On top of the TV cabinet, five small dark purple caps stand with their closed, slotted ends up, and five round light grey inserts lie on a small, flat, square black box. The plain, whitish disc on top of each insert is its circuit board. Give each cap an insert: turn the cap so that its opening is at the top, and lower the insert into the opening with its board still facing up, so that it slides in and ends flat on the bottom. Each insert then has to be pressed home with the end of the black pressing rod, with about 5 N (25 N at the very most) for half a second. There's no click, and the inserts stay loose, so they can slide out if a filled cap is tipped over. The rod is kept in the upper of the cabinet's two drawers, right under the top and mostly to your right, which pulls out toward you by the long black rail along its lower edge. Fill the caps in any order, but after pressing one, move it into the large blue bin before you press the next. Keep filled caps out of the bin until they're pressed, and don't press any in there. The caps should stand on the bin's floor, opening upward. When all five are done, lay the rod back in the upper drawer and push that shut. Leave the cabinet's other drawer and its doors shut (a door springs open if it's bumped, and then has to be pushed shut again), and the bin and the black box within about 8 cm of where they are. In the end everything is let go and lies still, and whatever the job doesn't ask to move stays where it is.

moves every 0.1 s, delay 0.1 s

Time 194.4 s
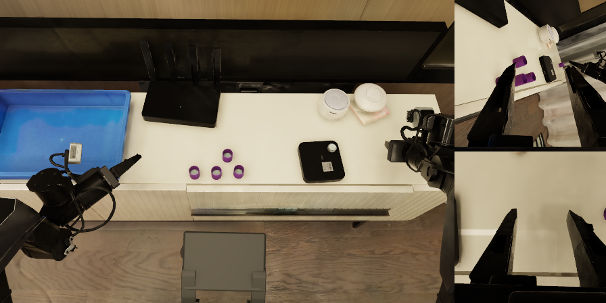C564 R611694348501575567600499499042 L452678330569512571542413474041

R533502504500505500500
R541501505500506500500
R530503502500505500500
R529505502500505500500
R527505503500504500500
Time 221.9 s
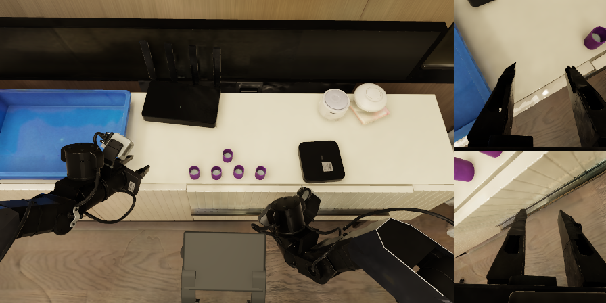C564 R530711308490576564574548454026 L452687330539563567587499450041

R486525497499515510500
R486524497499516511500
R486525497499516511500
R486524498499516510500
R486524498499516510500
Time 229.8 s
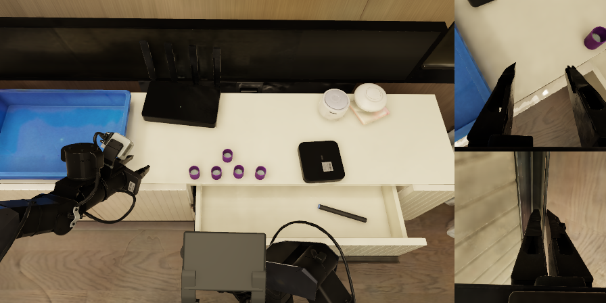C564 R516754283500581559497559419003 L452687330539563567587499450041

R500505455493495497498
R501505458493495497498
R500505462494495497498
R500505469495495498498
R500505471494495498498
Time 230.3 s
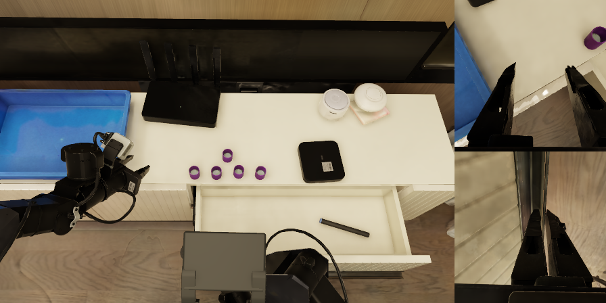C564 R516754274501582557497557418003 L452687330539563567587499450041

R500505472494495498498
R500505471494495498498
R500505470494494498498
R500505470494494498498
R500505470494495498498
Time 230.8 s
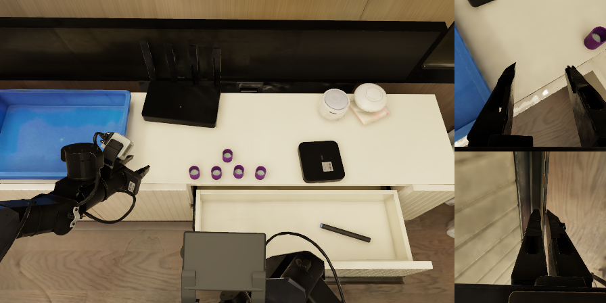C564 R517754270501583556497556418003 L452687330539563567587499450041

R500505472494495497498
R500505476495495498498
R500505478495494498498
R500505479495494498498
R500505479495494498498
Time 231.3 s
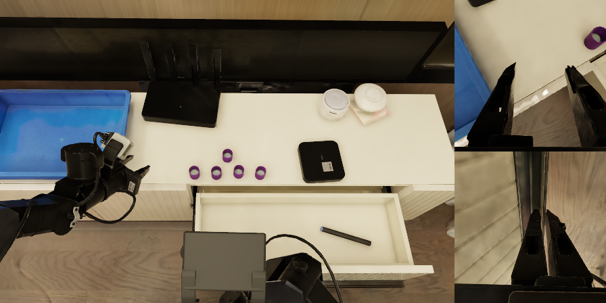C564 R517754268501583556497556417003 L452687330539563567587499450041

R500505479495494498498
R500505479495494498498
R500505479494495498498
R500505479494495498498
R500503489497497499520
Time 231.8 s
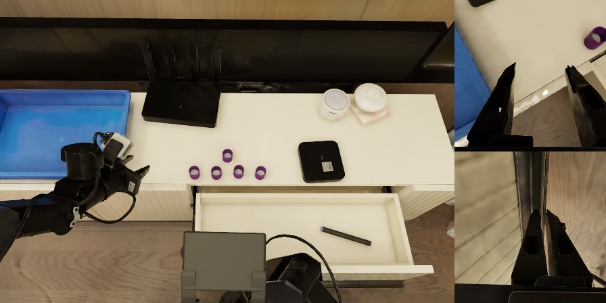C564 R517754268501583556497556418003 L452687330539563567587499450041

R500500500500500500520
R501500501500500500514
R501499503
R501490495
R502481488
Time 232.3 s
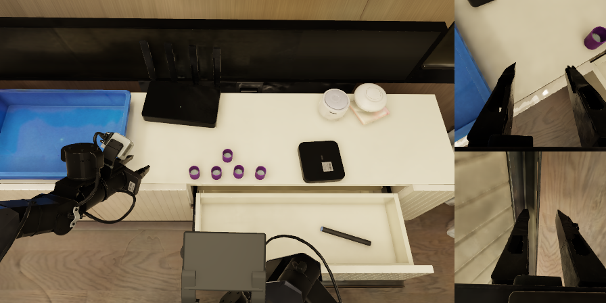C564 R517754267501583555498555417021 L452687330539563567587499450041

R515466489493499500500
R528457493485498500500
R538447504484500501500
R539442510485502502500
R537443511487501501500
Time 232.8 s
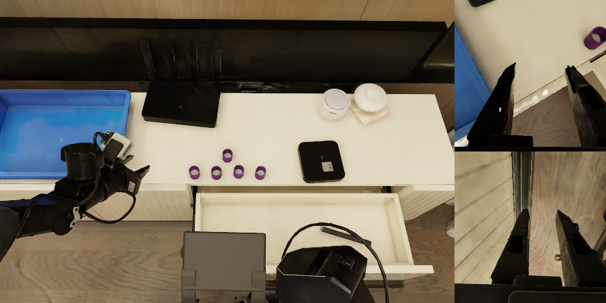C564 R528740260501594535504535406021 L452687330539563567587499450041

R533444512489499501500
R521449513494493499500
R511454514499488497500
R504458512500484496500
R502461508499483495500
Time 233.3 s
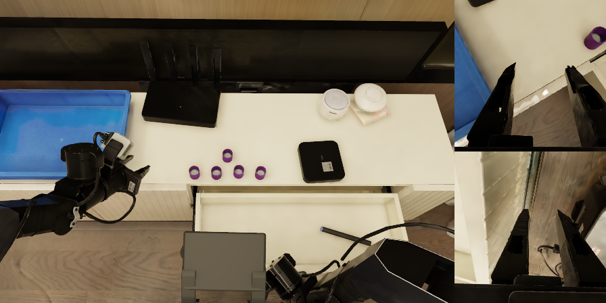C564 R541719262504598519519518403021 L452687330539563567587499450041

R501465509499482495500
R501468509499481495500
R503476510498482495511
R503481510498482495511
R504489512497482495506
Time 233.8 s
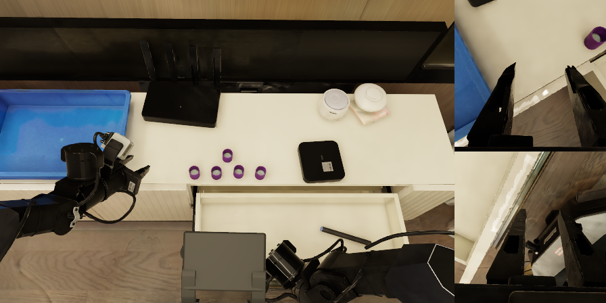C564 R543706265509598517551510415029 L452687330539563567587499450041

R506494513497482494500
R507498515496483494500
R507501514495483494500
R506503513495483494500
R507503513495483494500
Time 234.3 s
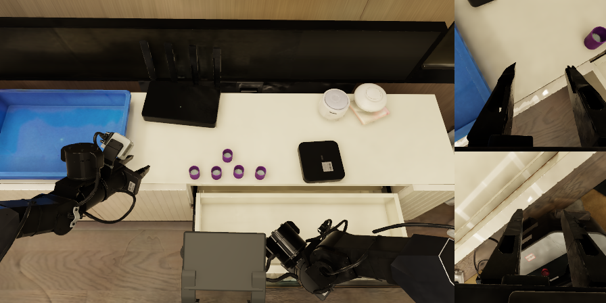C564 R546703272513598515577499437032 L452687330539563567587499450041

R507502513494483494500
R507502513494483494500
R506503513494482494500
R506503513494482494500
R506503513493483495500
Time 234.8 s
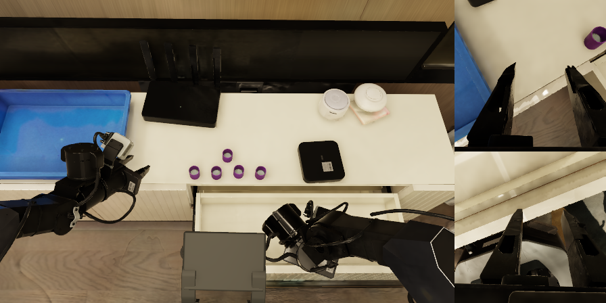C564 R549703278518598511593486466032 L452687330539563567587499450041

R507503513493483495500
R507504513493483495500
R507504513493483495500
R506503513493482495500
R506503513492482495500
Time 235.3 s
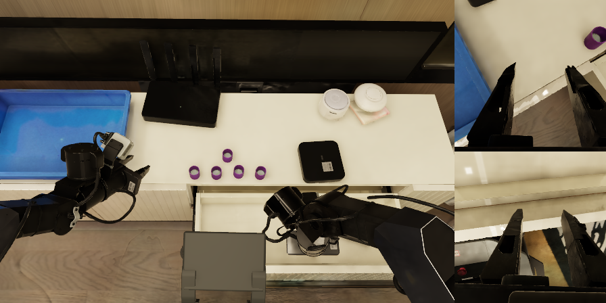C564 R553704285523597507597477501032 L452687330539563567587499450041

R506503513492483495500
R506504513492483496500
R506504512492483496500
R507504512492483496500
R507504513491483496500
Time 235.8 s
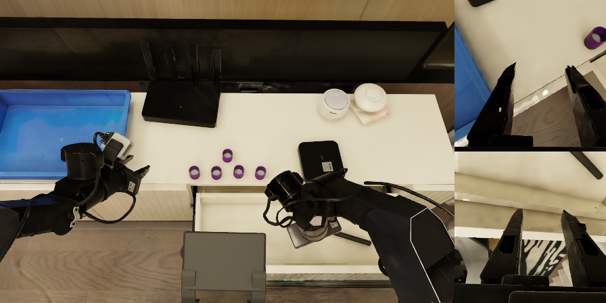C564 R556703292528596503590473535032 L452687330539563567587499450041

R507504513491483496500
R506504513491483496500
R506504513491483496500
R506507513491483497500
R507509512490483497500
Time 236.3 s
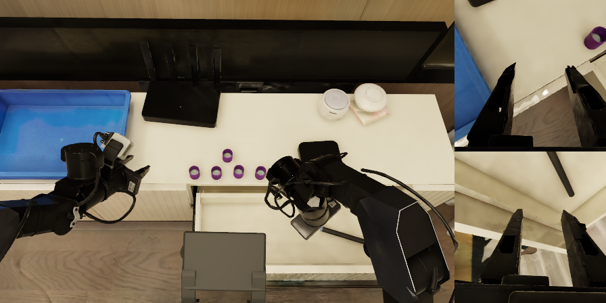C564 R559703299533594500572475565032 L452687330539563567587499450041

R510515508490483497500
R511520507490483497500
R514527504489484497500
R514532503489484497500
R516536501490485498500
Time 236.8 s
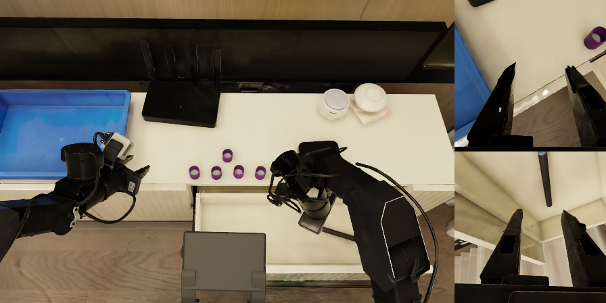C564 R564710304537593495546486588032 L452687330539563567587499450041

R515534499491488498500
R512526497493492498500
R509521497496496499500
R508518497
R508516497
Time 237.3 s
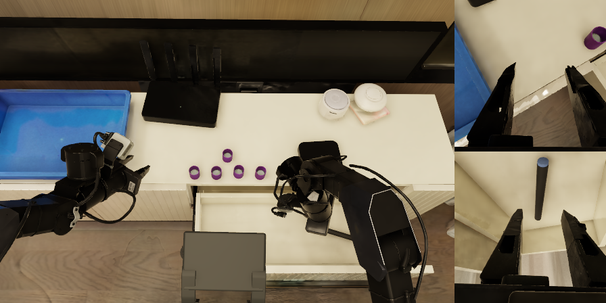C564 R570722305540591493531494595032 L452687330539563567587499450041

R506513496
R505511497
R504509497
R504509497499499499500
R503509497
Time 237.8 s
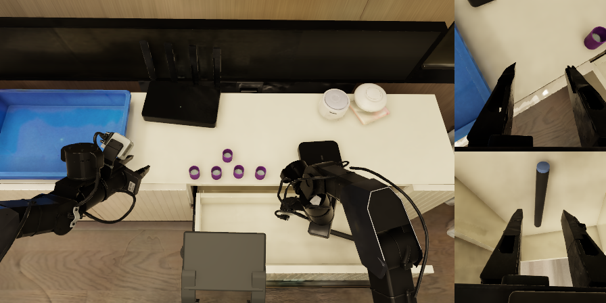C564 R572727305540591492530494595032 L452687330539563567587499450041

R503509497
R503507498
R502504498
R501502498
R500501498
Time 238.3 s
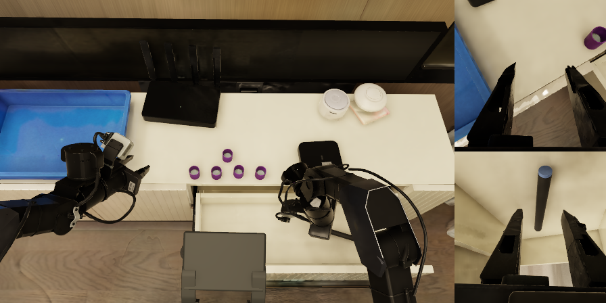C564 R573730304541591492530495595032 L452687330539563567587499450041

hold
hold
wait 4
R504509501499500501496
R507517502
R509520501498501500500
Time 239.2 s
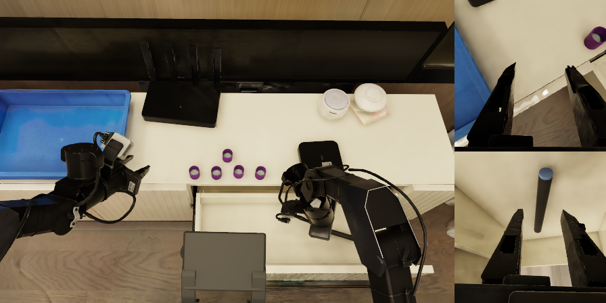C564 R574731304540591492529495596030 L452687330539563567587499450041

R506513499
R504511498
R504510499
R504510499
R505510497
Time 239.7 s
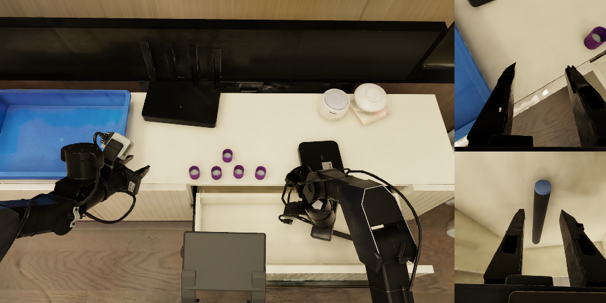C564 R576737305541591491530496595029 L452687330539563567587499450041

R504509498
R504508498
R505510497
R506510495
R506508494
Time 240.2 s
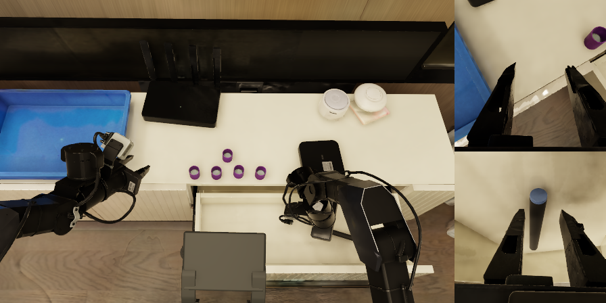C564 R577739306540591493529494595029 L452687330539563567587499450041

R506507492497500499500
R505507492496500499500
R506507492496501499500
R506507492496501499500
R505507493497501499500
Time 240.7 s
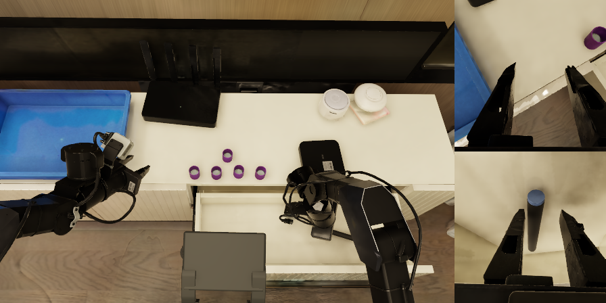C564 R577740306540592494529494596029 L452687330539563567587499450041

R505506493497500499500
R505506493497500499500
R504504493502501498500
R503503493507501496500
R502501492505500497500
R499500491501499499500
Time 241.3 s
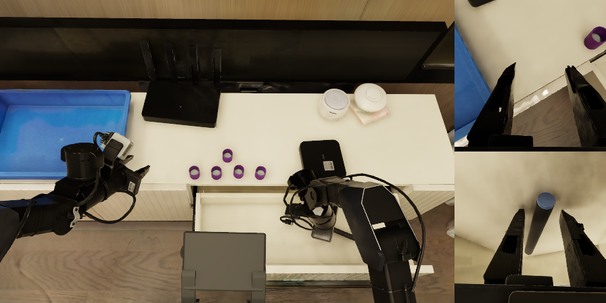C564 R578741305543590498529488595028 L452687330539563567587499450041

R500500500500500500500
R500500500
R499499501
R497498502
R495497503
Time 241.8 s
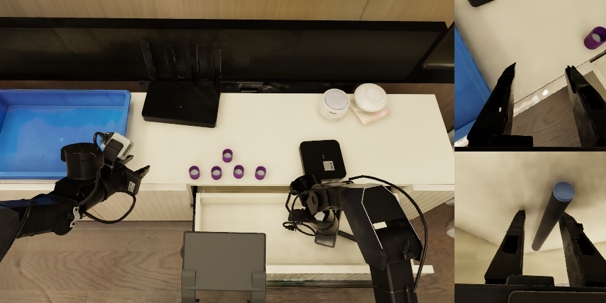C564 R580741303545589496529489595028 L452687330539563567587499450041

R495496504
R494496504
R493495505
R492494506
R492493506
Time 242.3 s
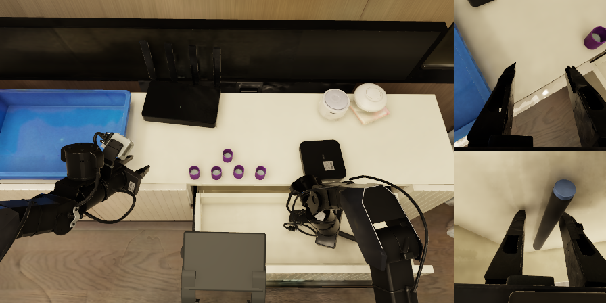C564 R581741302545589495530490595028 L452687330539563567587499450041

R491492507503499501500
R491491508503499501500
R490491509504499502500
R489491511505499503500
R489491511505499503500
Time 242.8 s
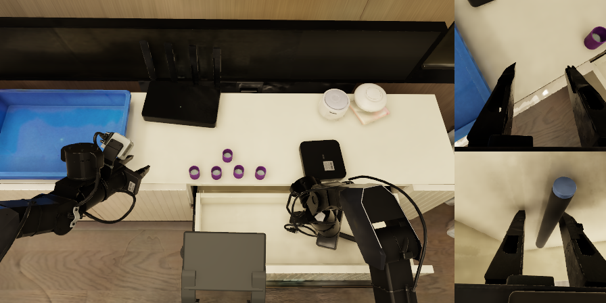C564 R582741301546588494529492595028 L452687330539563567587499450041

R489491512504499503473
R490491513504499503473
R490491515506499502486
R490491515506500502487
R490490515506500502487
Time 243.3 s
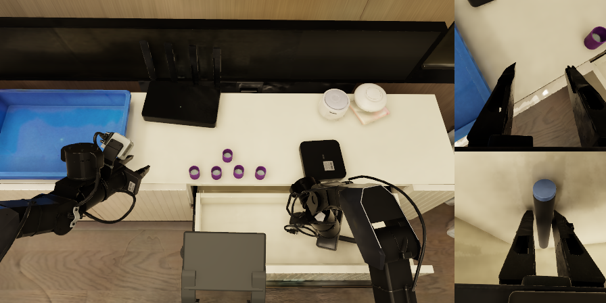C564 R582742300546588492529494595014 L452687330539563567587499450041

R490491514506499502490
R490491515507499503490
R490490516507499503490
R491491515507500502490
R490491514506500502490
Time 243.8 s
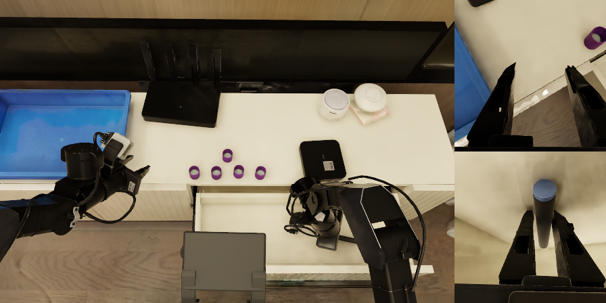C564 R582742300546588492529493595014 L452687330539563567587499450041

R492492511505499502490
R496493505
R499495502
R500498500
hold
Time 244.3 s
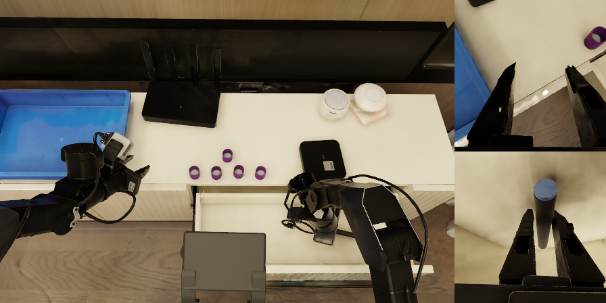C564 R579740304544590497530488595014 L452687330539563567587499450041

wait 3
R490480497
R480459495
R471445500502500502490
R469441505505500503490
R468444509509502506490
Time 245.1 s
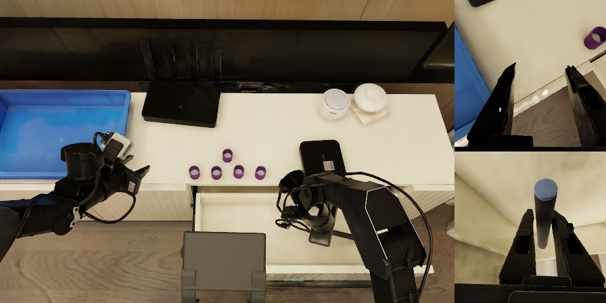C564 R572727301544589495530491595014 L452687330539563567587499450041

R466447511511503509490
R465448515514504512490
R465448516516505514490
R465448516516505515490
R466447516515505515490
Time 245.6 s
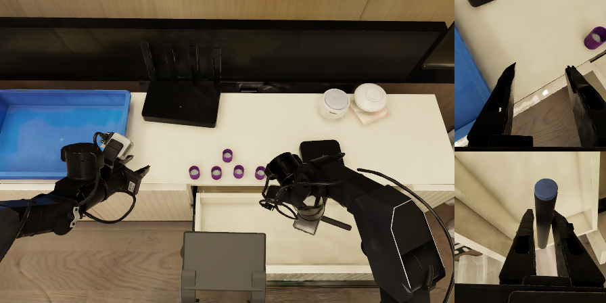C564 R556704305530595510539479589014 L452687330539563567587499450041

R465453516514506516490
R464459516514505516490
R464469515513505516490
R464476514512504516490
R476485509508503511490
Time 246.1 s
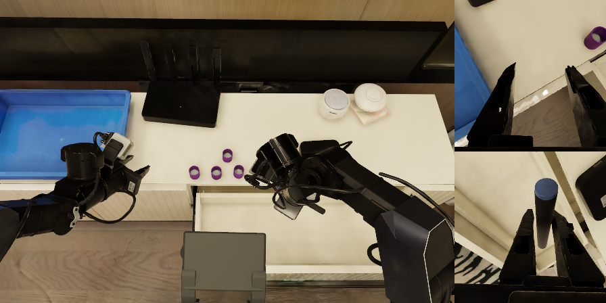C564 R540686312507596529554472580014 L452687330539563567587499450041

R475489510508503511490
R469492512510504514490
R477495508507502510490
R477495507506502510490
R470493511508503514490
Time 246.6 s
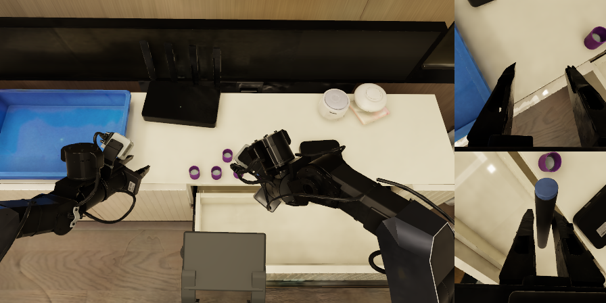C564 R527683317491590542563473573014 L452687330539563567587499450041

R476495509506502511490
R477496508506502511490
R470494511508503515490
R477496507506502511490
R477496507505502511490
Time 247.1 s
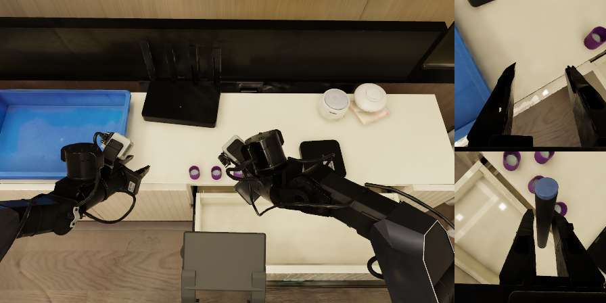C564 R514680322474581553571479567014 L452687330539563567587499450041

R470495511506503515490
R477496509505501511490
R476500507504501510490
R469499510506502514490
R475499507505501511490
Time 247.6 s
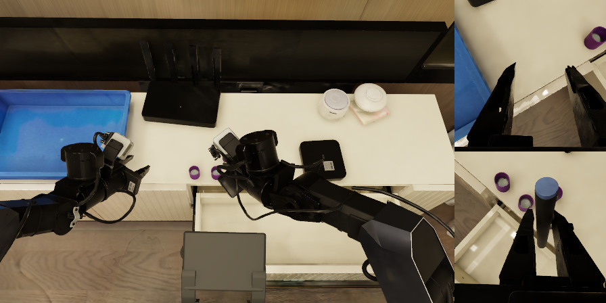C564 R503677327460568561577488563014 L452687330539563567587499450041

R475502506503500511490
R472499509504500514490
R476500507504500511490
R480503506503500509490
R480502506502500509490
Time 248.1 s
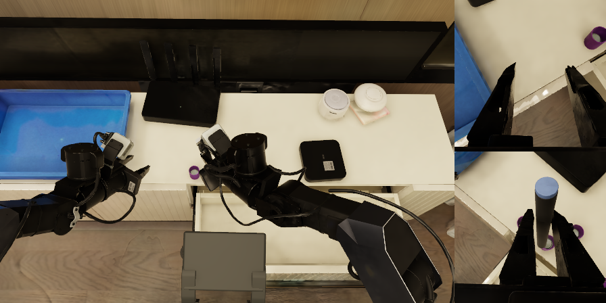C564 R491675331448554566578499562014 L452687330539563567587499450041

R481502506502501509490
R484503505502500507490
R489506504501500504490
R494508504
R496509503
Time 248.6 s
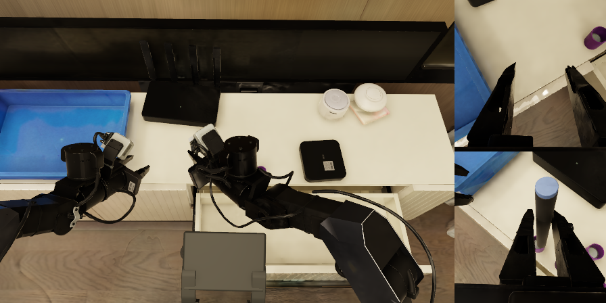C564 R484677333443547567578506562014 L452687330539563567587499450041

R497508503501500501490
R497508503
R498509504
R499507503500501501490
R499505502
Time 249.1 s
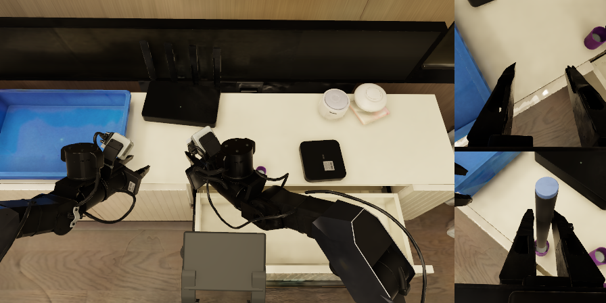C564 R482680334442546567578506562014 L452687330539563567587499450041

R500502502
hold
hold
hold
hold
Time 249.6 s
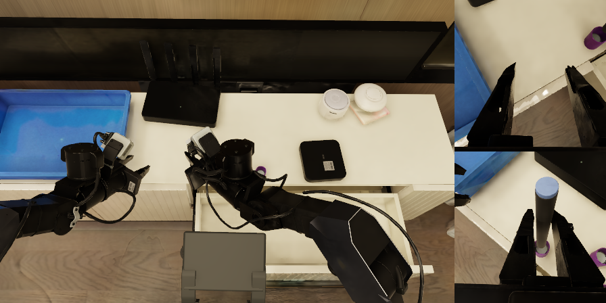C564 R482680334442546568578507562014 L452687330539563567587499450041

hold
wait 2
R500506500
R500511499
R501516499
R500518498
